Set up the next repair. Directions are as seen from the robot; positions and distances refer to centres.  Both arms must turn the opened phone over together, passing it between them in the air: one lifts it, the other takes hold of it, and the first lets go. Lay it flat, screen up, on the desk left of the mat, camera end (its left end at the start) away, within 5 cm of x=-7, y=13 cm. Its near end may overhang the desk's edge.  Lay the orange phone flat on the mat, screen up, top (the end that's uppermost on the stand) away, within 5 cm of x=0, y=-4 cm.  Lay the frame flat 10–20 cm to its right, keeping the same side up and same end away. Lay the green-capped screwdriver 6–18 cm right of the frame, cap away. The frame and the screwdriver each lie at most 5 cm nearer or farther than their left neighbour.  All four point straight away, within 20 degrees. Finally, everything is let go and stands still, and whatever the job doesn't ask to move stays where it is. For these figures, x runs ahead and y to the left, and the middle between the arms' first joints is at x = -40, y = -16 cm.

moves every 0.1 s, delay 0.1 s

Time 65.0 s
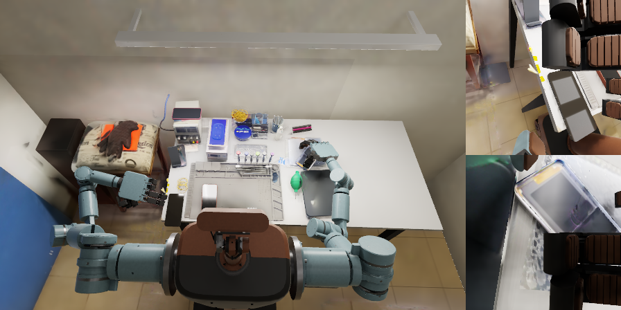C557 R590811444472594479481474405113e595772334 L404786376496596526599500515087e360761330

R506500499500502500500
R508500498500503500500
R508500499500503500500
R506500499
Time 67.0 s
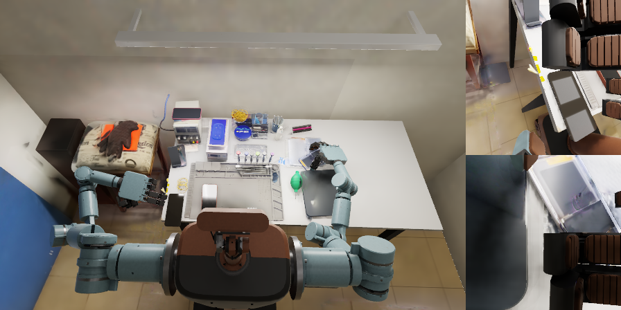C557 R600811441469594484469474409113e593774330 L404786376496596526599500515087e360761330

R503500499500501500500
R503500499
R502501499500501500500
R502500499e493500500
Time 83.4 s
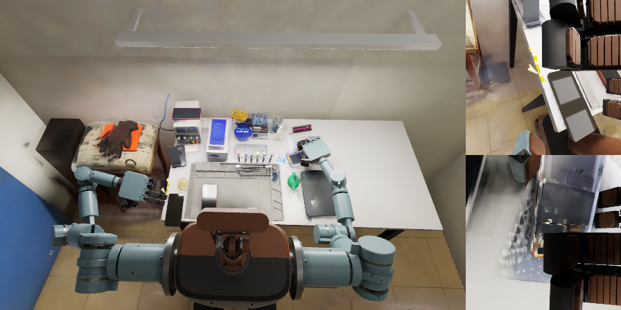C557 R589814449507600499489500401079e603771333 L404786376496596526599500515088e360761330

R501489500500499499492
R501488500500500500492
R501487500500500500492
R501488500
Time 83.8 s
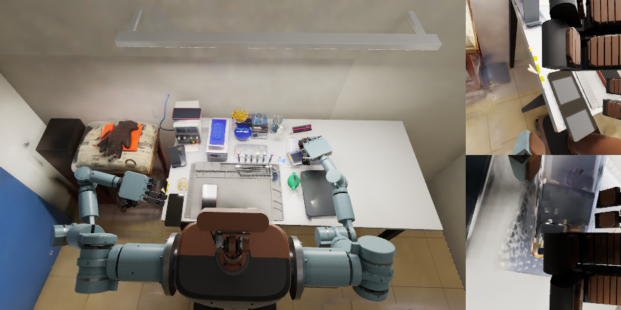C557 R589809449508600498489499401078e604771332 L404786376496596526599500515088e360761330

R501488501
R500488500
R500493500
hold
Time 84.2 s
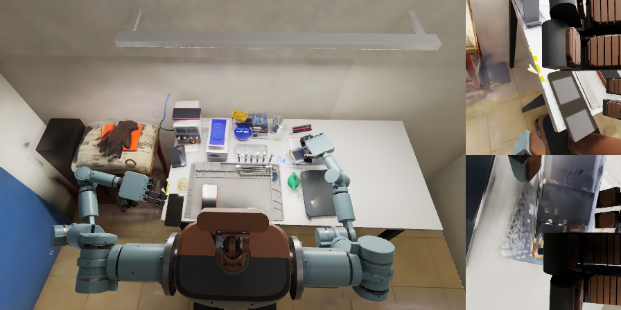C557 R591804449509600499489500401078e604771332 L404786376496596526599500515088e360761330

hold
hold
R498496499500498499490e501500499
R492487494501493498490e508499499
R482476487502486498490e517498498
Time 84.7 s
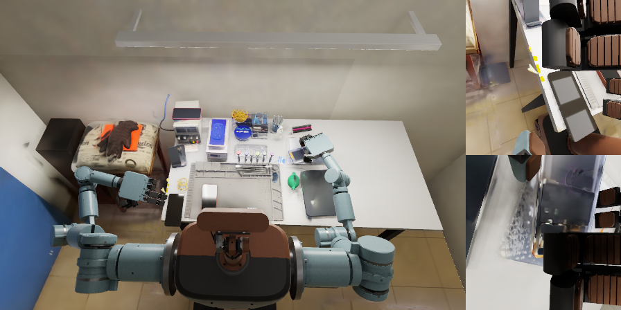C557 R590804449509600499490500400078e604771332 L404786376496596526599500515088e360761330

R473470476502479496490e523495498
R463471463501473494490e526494497
R459476451501469492490e527493497
R460485441500468491490e526492496
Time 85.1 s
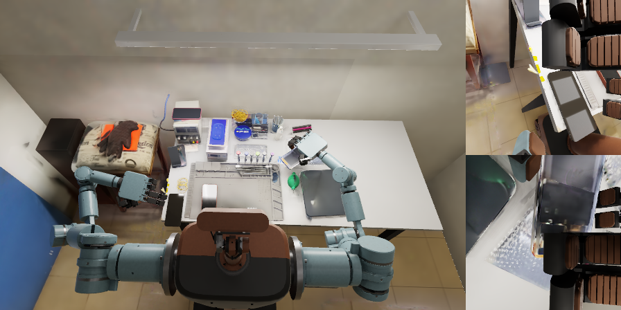C557 R574791436515599506528501404078e614769331 L404786376496596526599500515088e360761330

R465491438500470491490e523493495
R475498446500476493490e518494495
R487500466499486496490e511496497
R497501487499495498490e504498499
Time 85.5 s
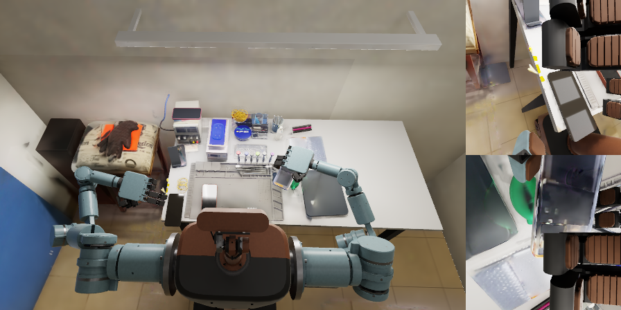C557 R560788412523597513564495423078e622766329 L404786376496596526599500515088e360761330

hold
hold
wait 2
R492504498499498500490e497500502
R471514491497492502490e489500507
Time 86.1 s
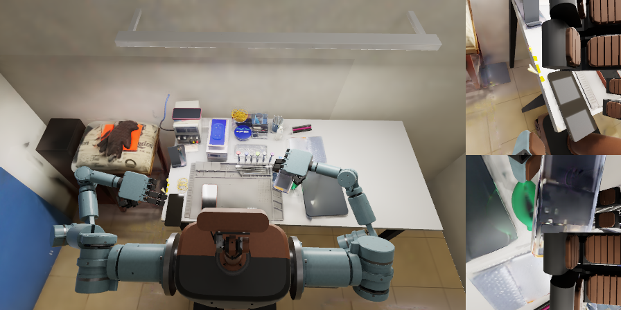C557 R559788410524596513566494425078e622766329 L404786376496596526599500515088e360761330

R448525481495485504490e479499513
R432532472494482504490e471497517
R425531466494481505490e465495519
R425527463493482507490e461493519
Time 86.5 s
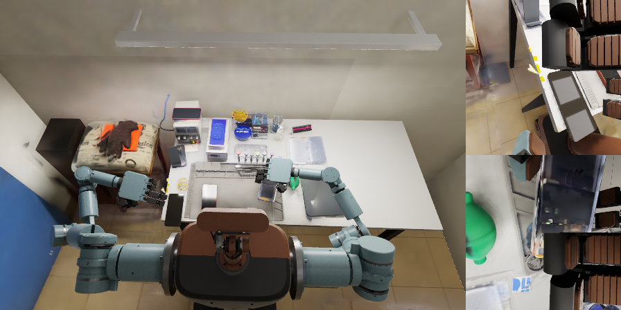C557 R540798403517598512579494439078e615765334 L404786376496596526599500515088e360761330

R435523467495485506490e462491517
R446517472497489504490e465491513
R460510480498493503490e472493509
R478507490499496502490e483495505
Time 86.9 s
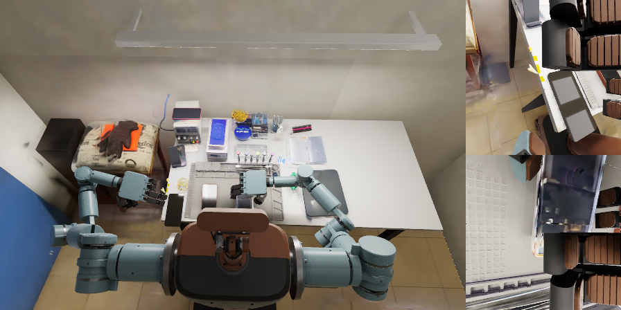C557 R509808389505600508592499460078e599762341 L404786376496596526599500515088e360761330

R492503496e494498502
R499500500
hold
hold
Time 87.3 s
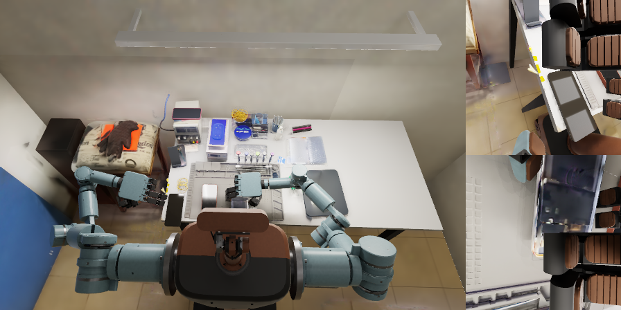C557 R505809388503600508592500462078e595761343 L404786376496596526599500515088e360761330

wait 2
R500505500
R500508500
R500508499
R500505499
R500504500
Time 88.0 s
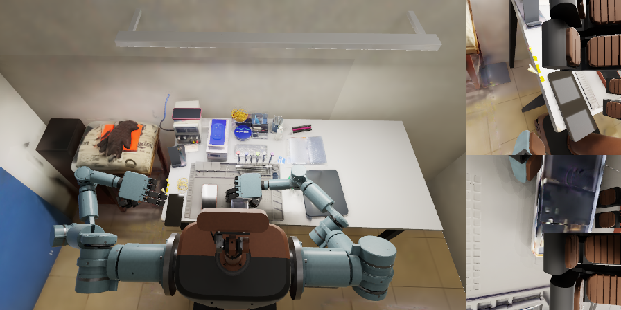C557 R505812387504600508593500462078e594761343 L404786376496596526599500515088e360761330

R500506500
R500503500
R500502500
R500503500
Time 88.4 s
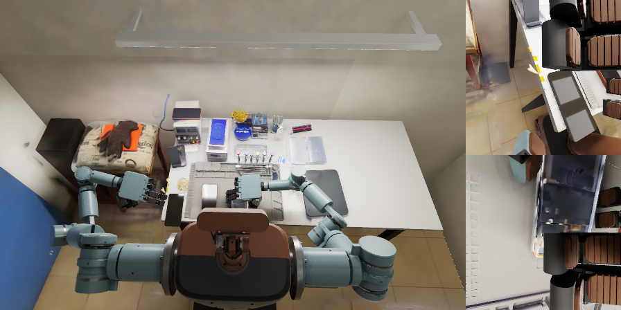C557 R505814387503600508593500462078e592761343 L404786376496596526599500515088e360761330

R500502500
R500502500
R500501500500500500526
R500500500500500500526
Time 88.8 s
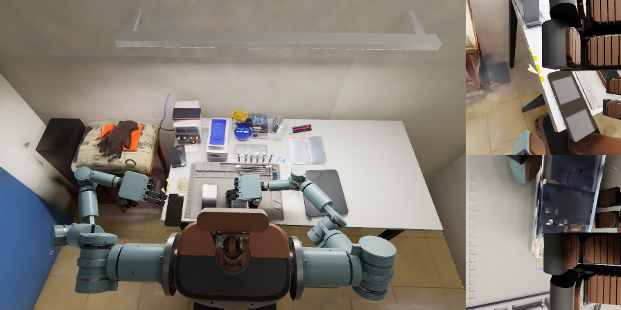C557 R505814387503600507593500463078e592760343 L404786376496596526599500515088e360761330

R500500501501500500514
hold
hold
hold
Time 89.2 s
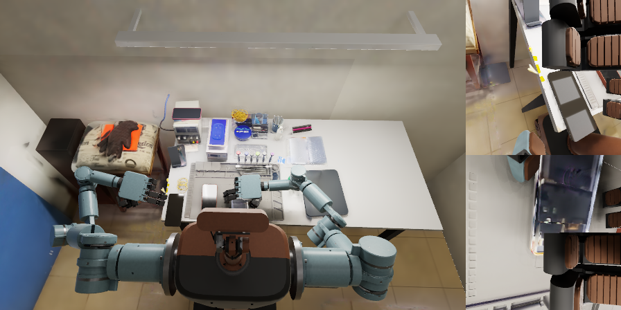C557 R505814387502600508593501463090e592760343 L404786376496596526599500515088e360761330

hold
R500495500
R500490500
R500488500
R500488500
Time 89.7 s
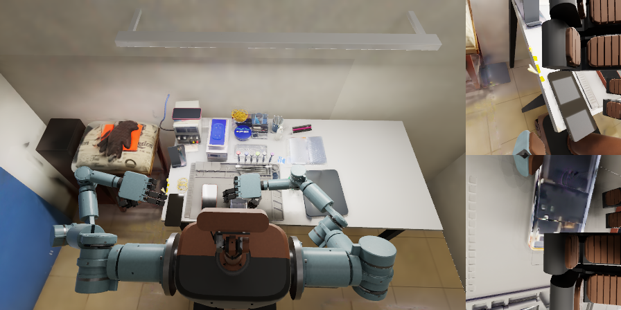C557 R505811387502600508593501463091e593761343 L404786376496596526599500515088e360761330

R500494500
hold
hold
hold
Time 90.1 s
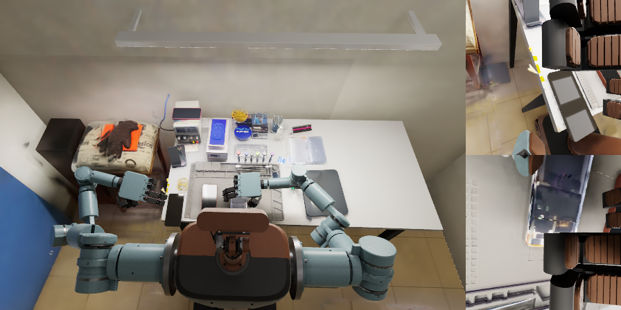C557 R505808387502600508593501463091e595761343 L404786376496596526599500515088e360761330

R499499502501501500500e501501499
R495497508504503501500e501502498
R491494516508506503500e500502498
R488490522511508504500e500503497
R486487527513510504500e499504496
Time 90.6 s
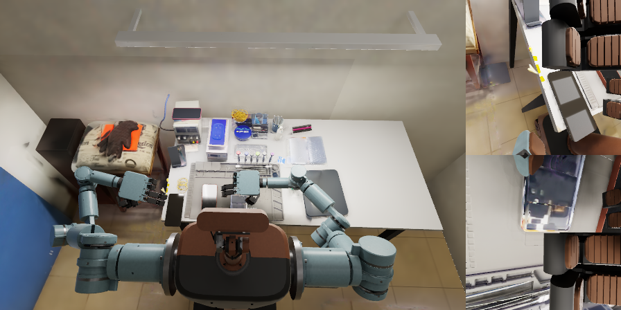C557 R502807393501598518590507457091e595762342 L404786376496596526599500515088e360761330

R487484532515513504500e499505495
R490481534516515504500e499506494
R494479535516516503500e499506493
R499477534516518501500e499506493
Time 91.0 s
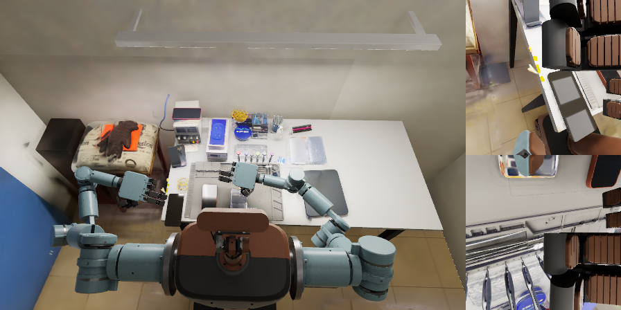C557 R498799409503591542578524442091e595764340 L404786376496596526599500515088e360761330

R506477532515519500500e500507492
R511478528514519499500e499507492
R515481524512519498500e499506493
R519485519509518497500e499506493
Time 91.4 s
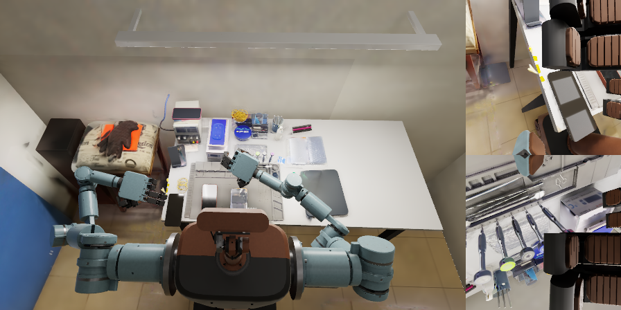C557 R501790422517580558562537430091e595766337 L404786376496596526599500515088e360761330

R522488514507517496500e500505493
R522489510507515495500e500505494
R520494506504512496500e499504494
R516496503502510496500e499503495
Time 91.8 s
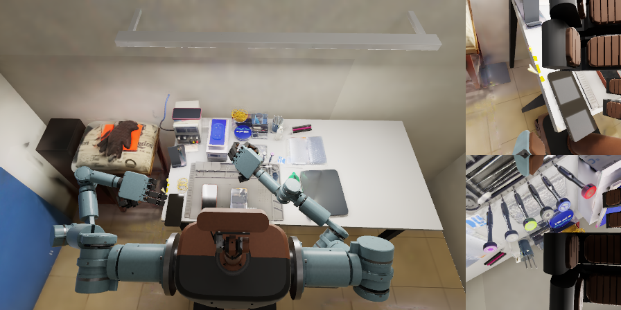C557 R510784429538570561545543422091e594768334 L404786376496596526599500515088e360761330

R513498502501508497500e499502497
R507499500500504498500e500501498
R502499500e500501499
hold
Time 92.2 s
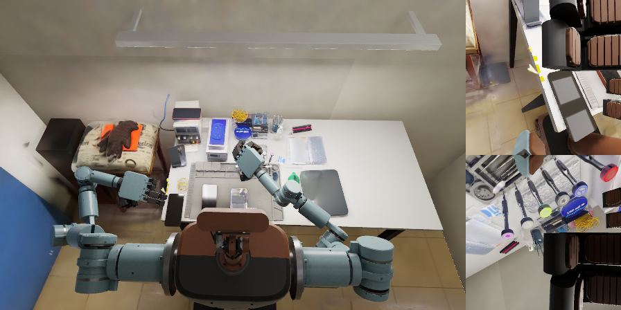C557 R516783429549566557538543418091e594769333 L404786376496596526599500515088e360761330

hold
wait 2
R503500505501503498500e495500499
R509499517502511493500e480497502
R514498524502518486500e465491506
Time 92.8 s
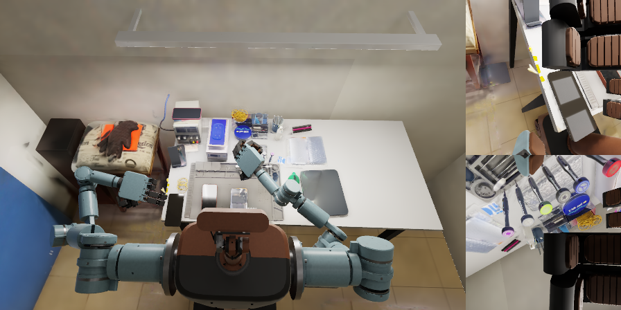C557 R518783431554564555535542417091e591769333 L404786376496596526599500515088e360761330

R516495520502522481500e456486506
R513491510501522481500e454483504
R508489500500517484500e461484501
R504492497500510490500e476490500
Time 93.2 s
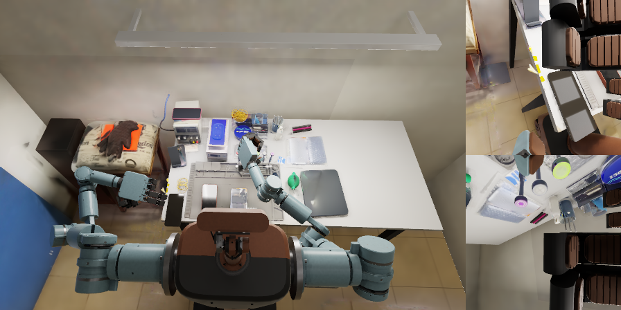C557 R525781439581546536520537409091e576764335 L404786376496596526599500515088e360761330

R499497498500503497500e490496499
hold
hold
hold
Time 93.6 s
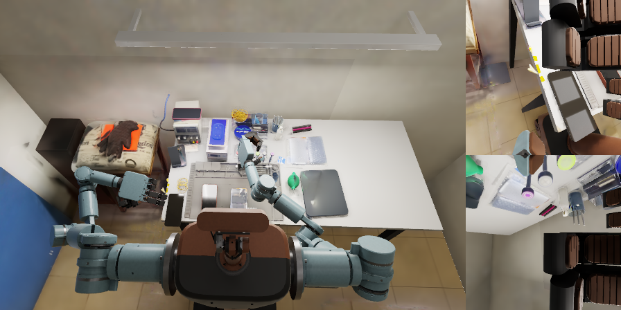C557 R526779438588538529515536408091e570762335 L404786376496596526599500515088e360761330

hold
R500505500500500500478
R501511500500500500478
R501513501500500499478
R501513501500500499481
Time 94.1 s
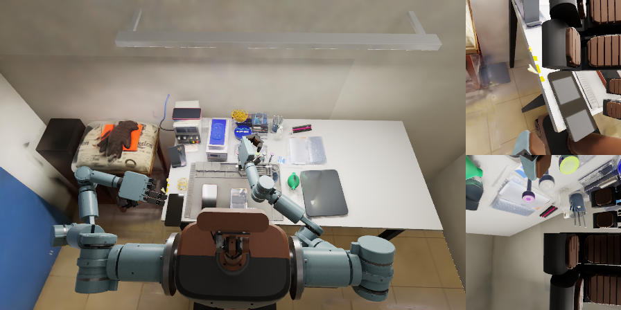C557 R527782438588538528514536408062e569762335 L404786376496596526599500515088e360761330

R500510500500500500486
R500507500500500500491e502495506
R500505501e503494508
R500502501
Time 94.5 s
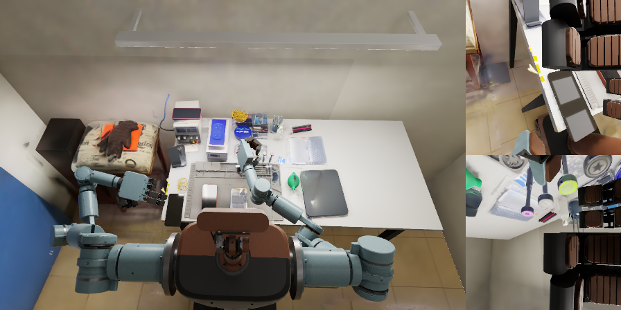C557 R526786438587539529515536408038e569762335 L404786376496596526599500515088e360761330

R501502500
R500502500
R500501500500500500469
R500500500500500500469
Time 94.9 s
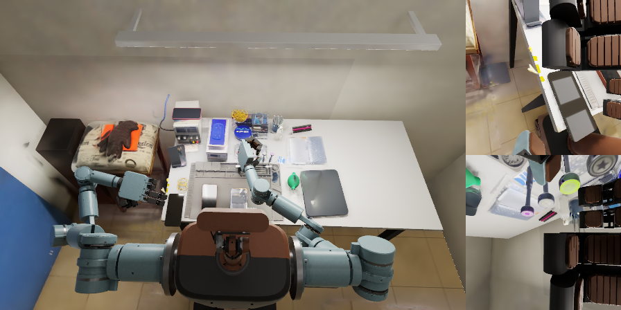C557 R526787438588538529515536408027e570761336 L404786376496596526599500515088e360761330

hold
hold
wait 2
R500495500
R500490500
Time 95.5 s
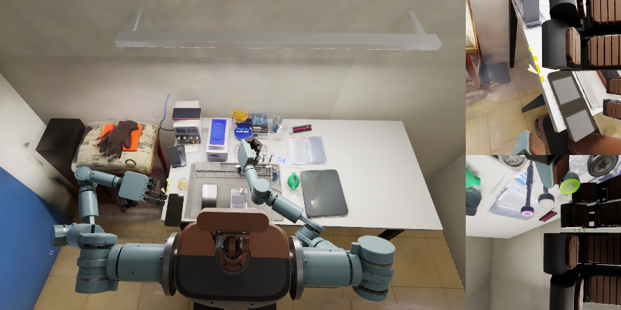C557 R526787438588538529515536408010e570761336 L404786376496596526599500515088e360761330

R500490500e505495508
R500490501e505494509
R501490498
R500493493
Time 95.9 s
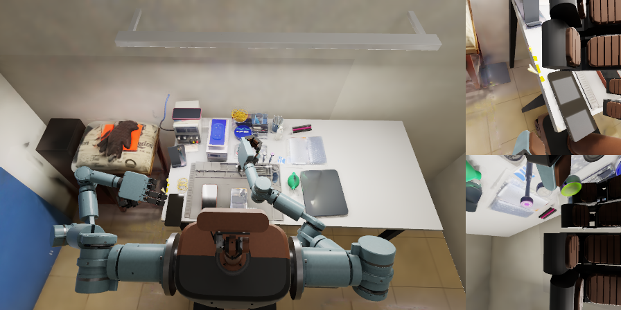C557 R526783438588538529515536408008e571760338 L404786376496596526599500515088e360761330

R500495491
R500495491
R500495492
R500495491e505500503
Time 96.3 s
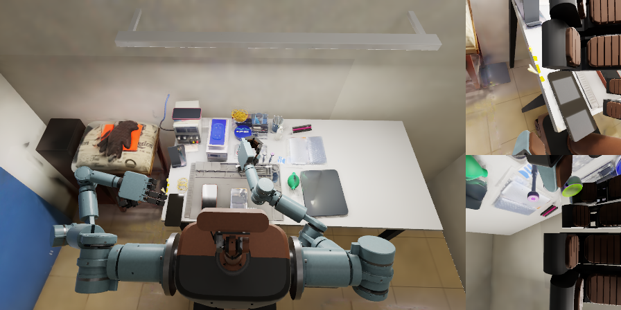C557 R526780435588538529515536408008e573761337 L404786376496596526599500515088e360761330

R500495491e506499503
R500494492
R500495492
R500495491
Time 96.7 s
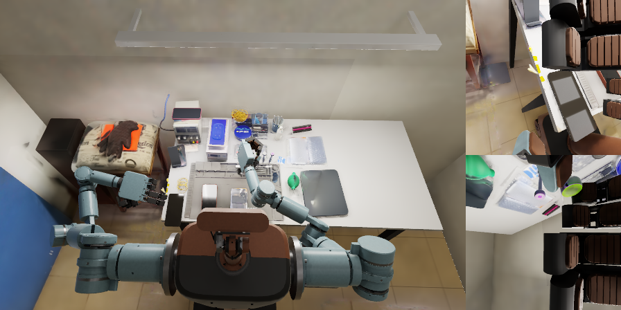C557 R526777431588538529515536408008e575762337 L404786376496596526599500515088e360761330

R500497495
hold
hold
hold
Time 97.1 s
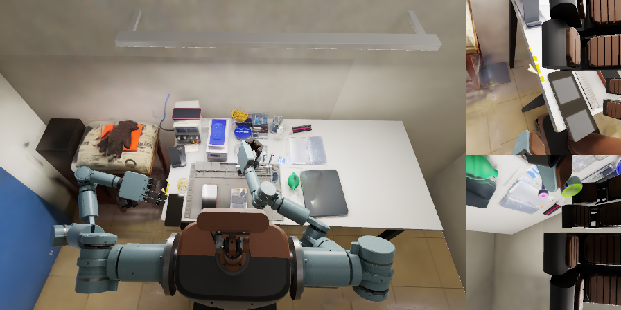C557 R526776429588538529515536408008e576763337 L404786376496596526599500515088e360761330

R497501500499499502500e501500501
R489502501498495508500e506500502
R480502501498490515500e514501504
R472500497497485521500e521502505
R466497490494482525500e525502506
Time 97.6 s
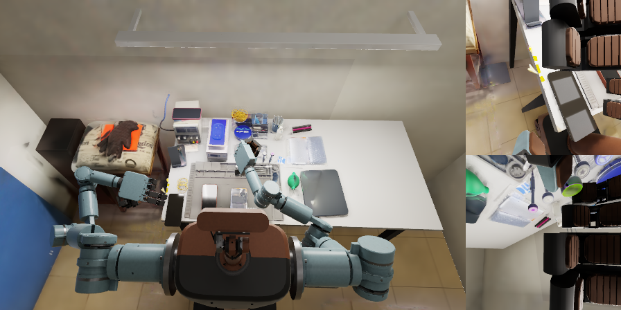C557 R521777429579550534517536408008e578763337 L404786376496596526599500515088e360761330

R462492482492479528500e528501506
R461485472491477528500e530500505
R464480462489476527500e530499504
R470477456488476525500e529498503
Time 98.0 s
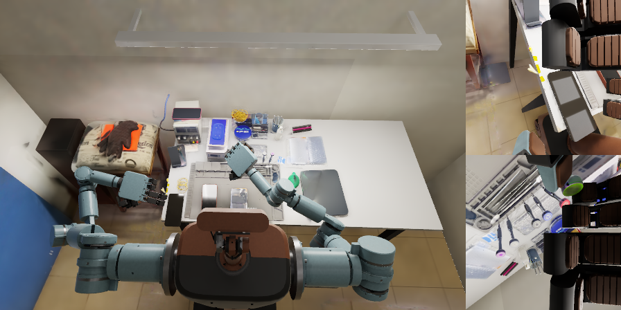C557 R501772418529584545533535413008e592763339 L404786376496596526599500515088e360761330

R478475453489478521500e527498502
R485477455490481517500e523497501
R492482465493485512500e517498500
R497490480496492506500e510499500
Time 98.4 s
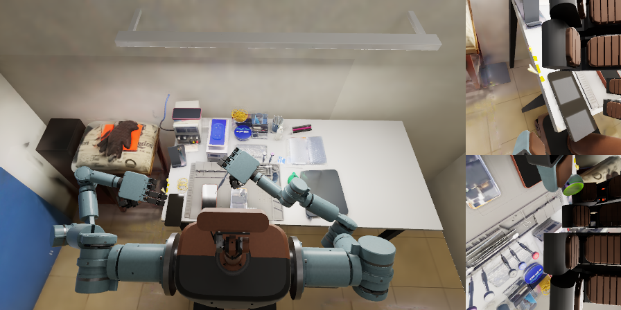C557 R491763400490593534548535419008e602763340 L404786376496596526599500515088e360761330

R500496493498498502500e504499500
hold
hold
hold
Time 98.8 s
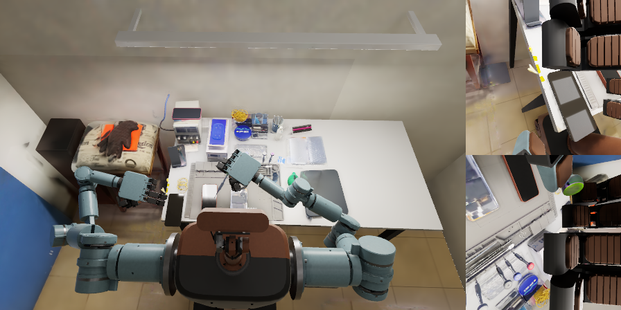C557 R490760395482594530552535422008e604762340 L404786376496596526599500515088e360761330

hold
R500500502e500500500
R500501506501499500500e500499501
R501502512502498500500e500498502
R503504517503498500500e499498502
R504507520502498500500e499498503
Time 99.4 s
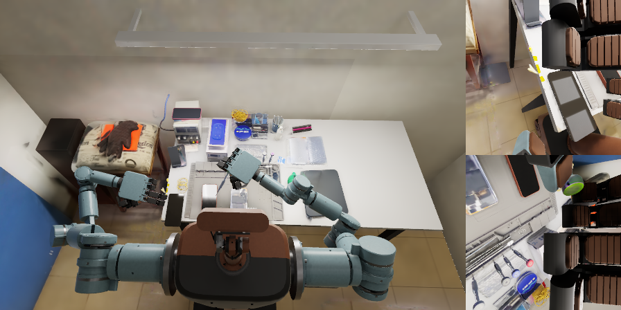C557 R491761398482593532554536424008e604761341 L404786376496596526599500515088e360761330

R506510523502497499500e499496504
R509514524502495497500e499495505
R512519522501495496500e498495505
R515524521501494495500e498495505
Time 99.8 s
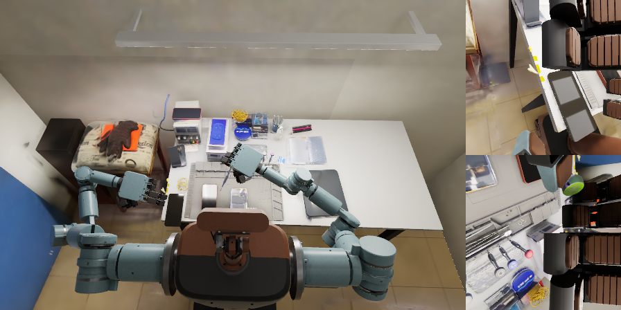C557 R494767408482593533559536428008e604760343 L404786376496596526599500515088e360761330

R518529516498493495500e498495505
R522533512496492494500e498495505
R525537507494492492500e497494506
R528539501492491492500e498494506
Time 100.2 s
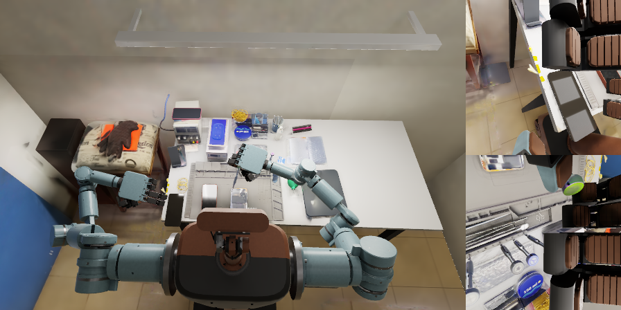C557 R503780413487596526571528435008e603758345 L404786376496596526599500515088e360761330

R530538494490491492500e497494505
R531536488489491492500e498495505
R530533482488491493500e498494505
R530530480487492494500e498495504
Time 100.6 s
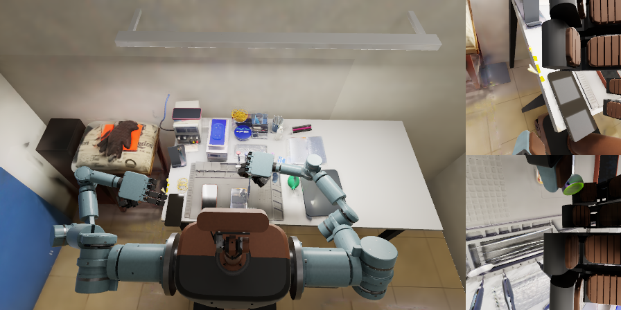C557 R516797408495599509582509443008e602755347 L404786376496596526599500515088e360761330

R528525479488493495500e497496504
R524520480489494496500e498496503
R520514482490495497500e497496503
R514509486493496497500e499498502
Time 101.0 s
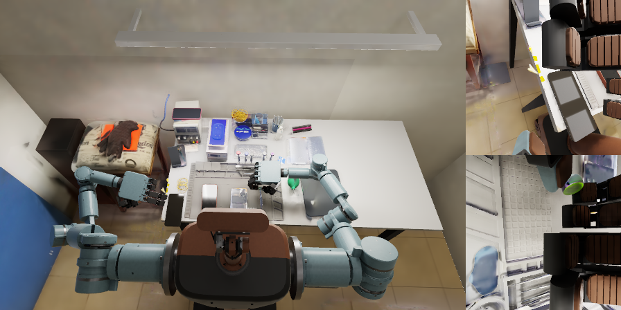C557 R527807399502600490588493452008e602754349 L404786376496596526599500515088e360761330

R508505492496498498500e500499501
R502501497e500500500
hold
hold
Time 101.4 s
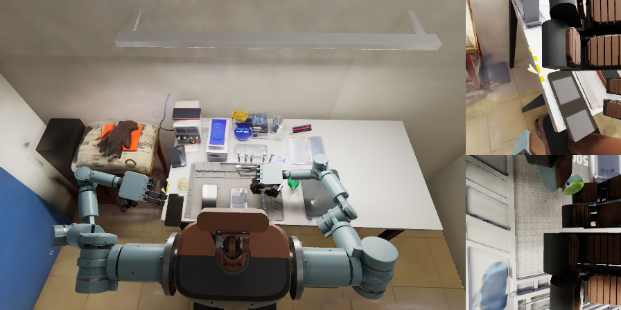C557 R529808396504599485589489456008e601753349 L404786376496596526599500515088e360761330

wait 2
R500503500
R500506500
R500508500
R499508500
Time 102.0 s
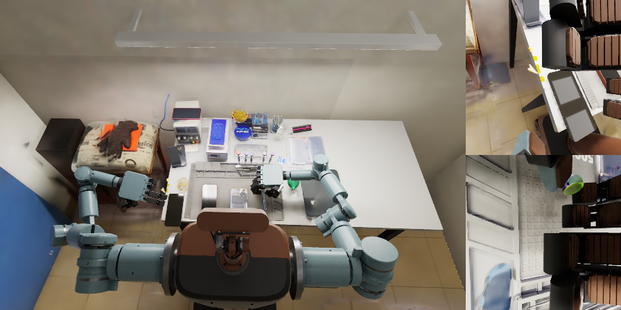C557 R530810396505599485589489455008e599752350 L404786376496596526599500515088e360761330

R499507500
R499506500
R499505500
R499503500
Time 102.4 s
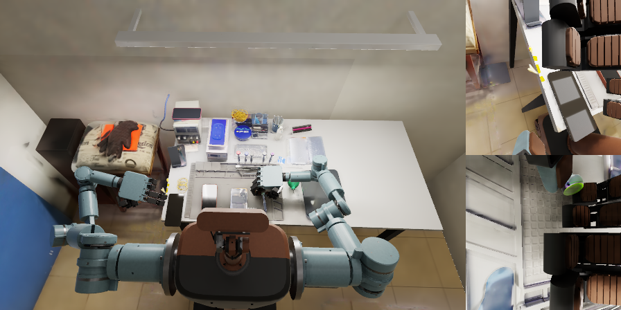C557 R530813396505599485589489455008e595749352 L404786376496596526599500515088e360761330

R499502500
R499502501
hold
R499500500
